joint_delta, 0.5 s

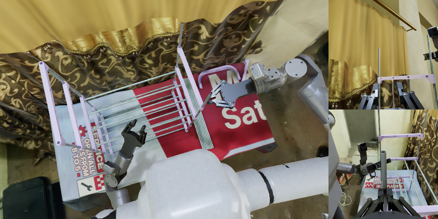R joints 108 95 -108 -118 79 4 68, 273 -138 566, -4 98 -18, 100 5 1, 6. L joints 41 3 -1 -120 -39 -32 -60, 272 96 462, 55 -55 63, -74 -67 7, 31. Camera 121 44 1231, 23 -6 -97, -25 -97 0

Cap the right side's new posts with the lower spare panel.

R499500498500498499499515 L500500500500500500500501
